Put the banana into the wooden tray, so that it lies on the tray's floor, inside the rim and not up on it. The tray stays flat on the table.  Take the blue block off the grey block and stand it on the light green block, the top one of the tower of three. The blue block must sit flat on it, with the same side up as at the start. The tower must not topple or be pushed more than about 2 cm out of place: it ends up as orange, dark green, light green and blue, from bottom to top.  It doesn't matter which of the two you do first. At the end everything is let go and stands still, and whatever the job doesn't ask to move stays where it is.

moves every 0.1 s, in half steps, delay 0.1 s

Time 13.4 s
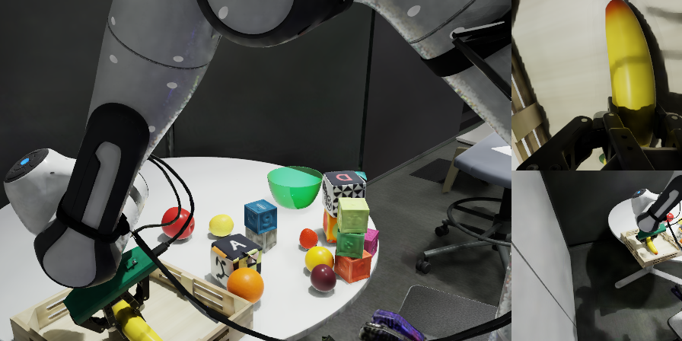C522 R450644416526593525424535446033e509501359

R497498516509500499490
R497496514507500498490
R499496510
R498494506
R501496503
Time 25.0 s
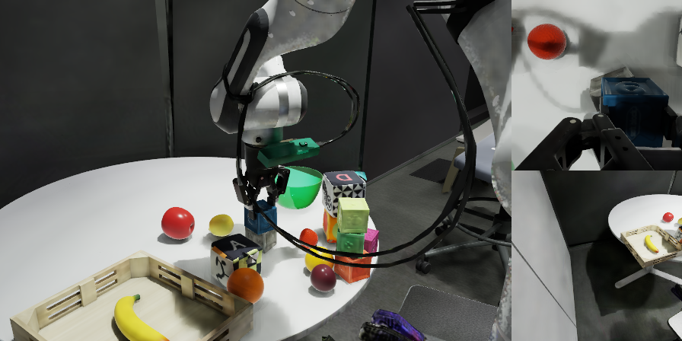C522 R506628492500600499418500442048e542495402

R498508506503500499460
R498508506503500499460
R498508506
R498508506
R498508506
R499508504
R499508504
R499508504
R499508504
R499508504
R499508504
R499508504
R499508504
R499508504
R501508503
R501508503
R501508503
R501508503
R501508503
R504478501
R506448500
R512402496
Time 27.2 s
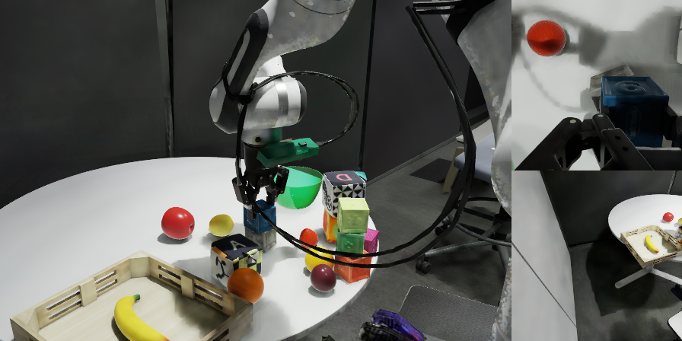C522 R506628492500600500418500442049e542494402

R520360490
R539328473497514497490
R539358465495514496490
R551358449496526494490
R571378431494536494490
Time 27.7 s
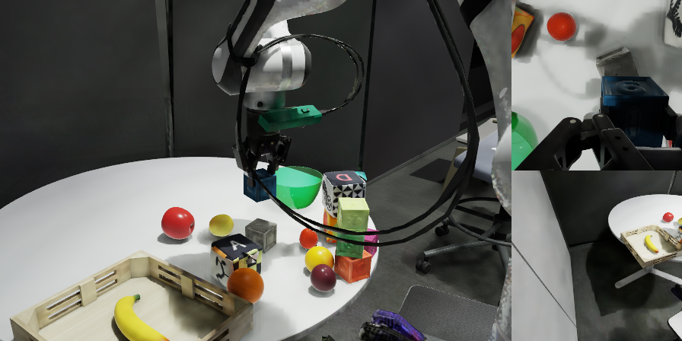C522 R507606496497600502415498447049e547485396

R591384416494548492490
R602408408494550494490
R609432401494548494490
R600456403495542496490
R598474402495540496490
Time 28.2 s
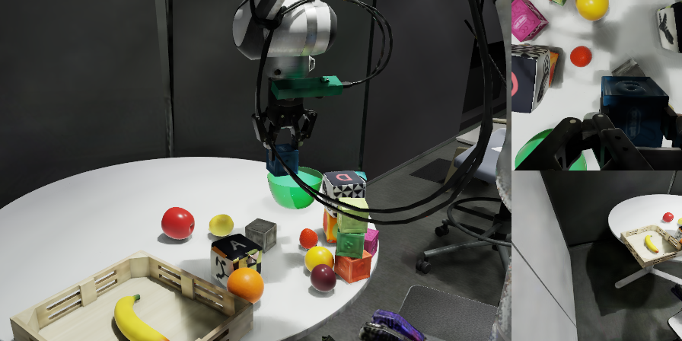C522 R519593490499600501405499469049e553475387

R595482403497540497490
R592486408497540497490
R594488409499538497490
R588488411499534497490
R581490415498530499490
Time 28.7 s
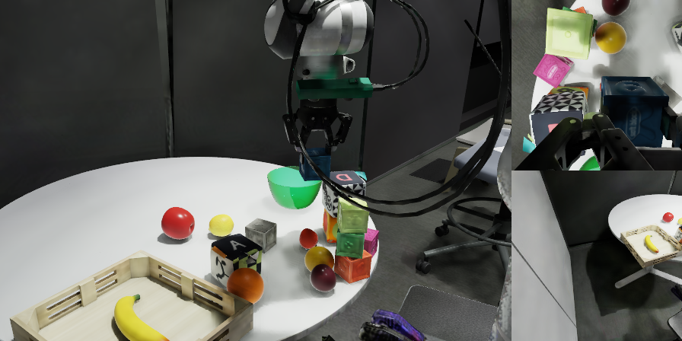C522 R535593481500600500400500492049e560469380

R569490420498526499490
R550488432500518500490
R539492439500512500490
R533496444500508500490
R533500446
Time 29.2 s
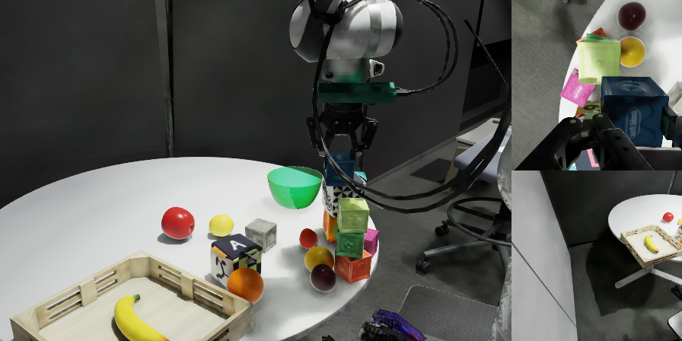C522 R545593474500600500400500504049e566465375

R532502449
R528500453
R528498454
R527496456
R527496456
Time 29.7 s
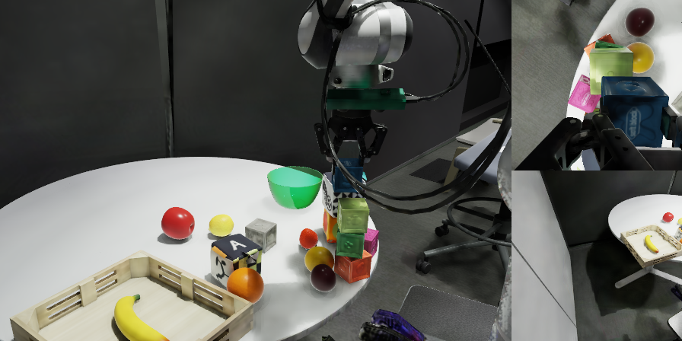C522 R549595471500600500400500505049e567464374

R523494457
R518492460
R515490463
R511490466
R511490466
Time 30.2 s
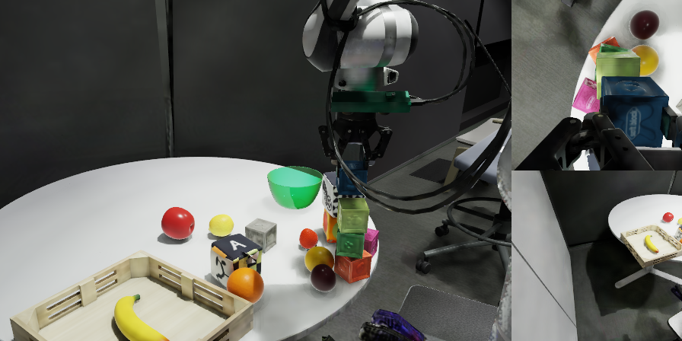C522 R551596470501600500400501506049e568464373

R510490470
R503490478
R500492487
R496496494
R496500501
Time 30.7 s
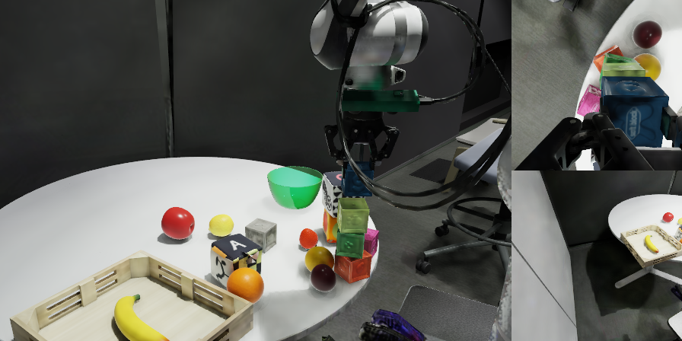C522 R553595466500600500400500506049e571462370

R497502503
R500504506
R502504507
R502504507
R502504507
R500504506
R500504506
R500504506
R500502506
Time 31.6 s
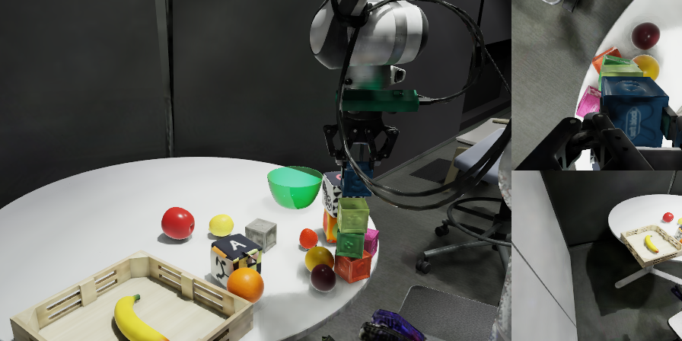C522 R552595465500600500400500506049e571462369

R500500506
hold
hold
hold
hold
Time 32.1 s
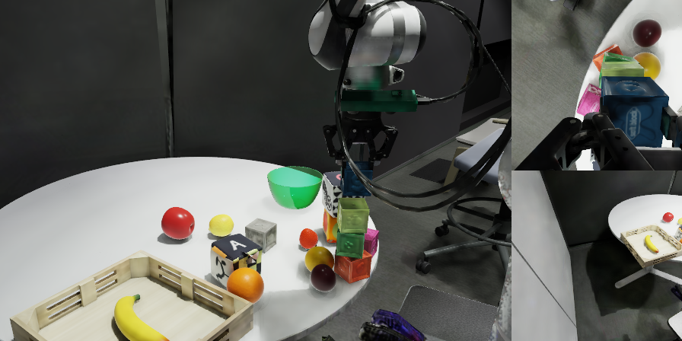C522 R552595466501600500400501506049e571463370

hold
R499508496
R497516495502498501490
R497520495
R497520495
R497522495
R496524494
R496526494
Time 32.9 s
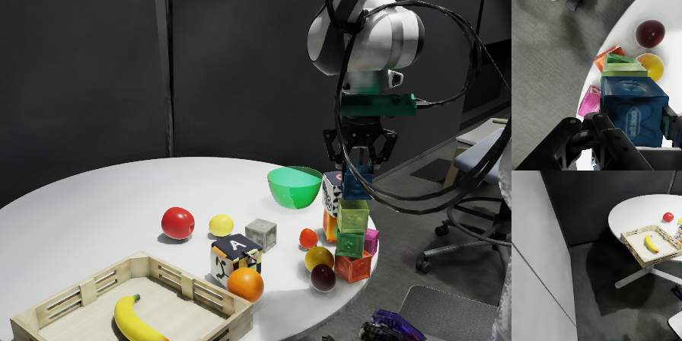C522 R553597466502600500400502506049e569463372

R494522494
R493516496505498504490
R493510496505498504490
R494506494504498506490
R494506494
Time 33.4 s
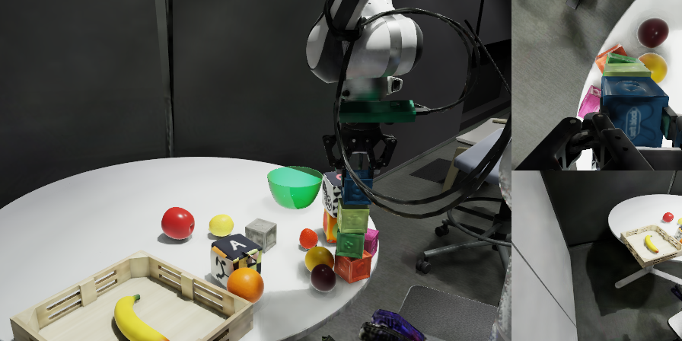C522 R553599467502600500400502506049e568464373

R494504494
R494504492
R496500494
R497498495
R499496497
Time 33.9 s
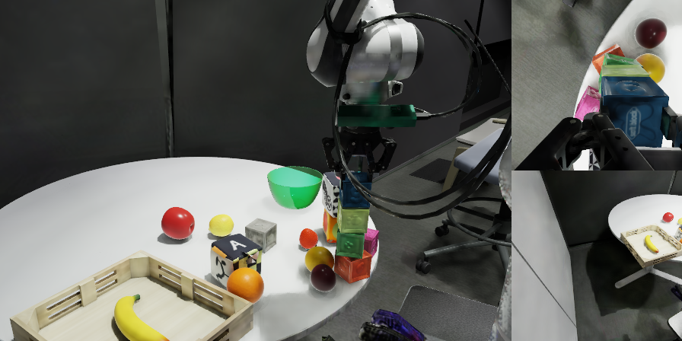C522 R552601466501600502400501505049e568464373

R501494498
R501494498
R501494498
R501496498
hold
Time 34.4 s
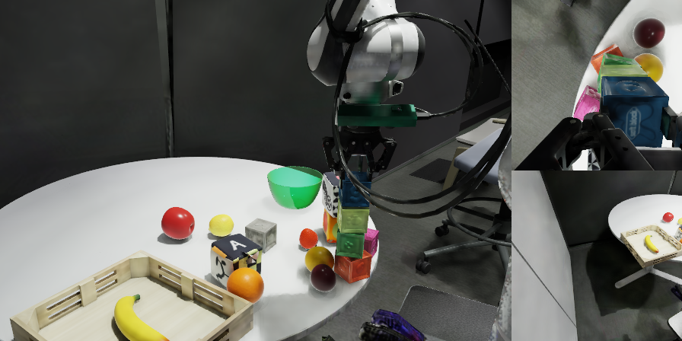C522 R552600466500600502400500505049e569463372

hold
hold
hold
R500502500499500497533
R502502501499500497533
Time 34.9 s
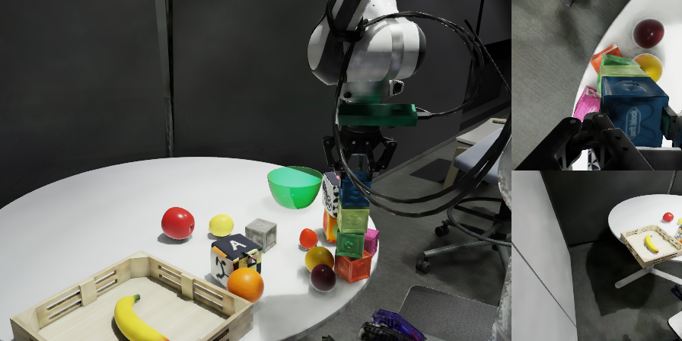C522 R552600466499600502400499505049e569463372

R502500501499500497533
R502500501499500497527
R502500501499500497518
R502500501499500497510
hold
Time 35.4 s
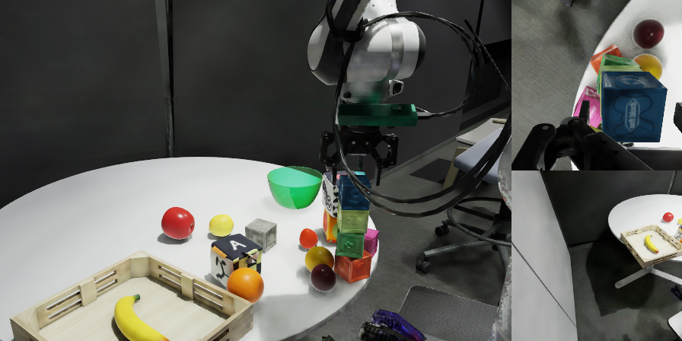C522 R552600466500600502400500505081e569463372

hold
hold
hold
hold
hold
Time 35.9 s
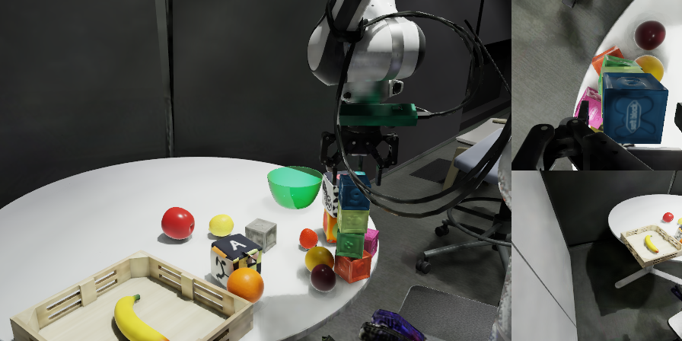C522 R552600465500600502400500505082e569463372

hold
hold
R500484500
R500466500
R500442500500500500505
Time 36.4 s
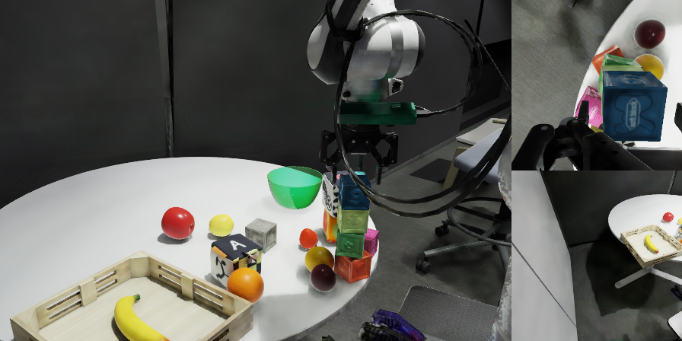C522 R552599466501600501400501505082e569463371

R499420497501500503505
R500418494501500504505
R501424492
R501450490
R501472492
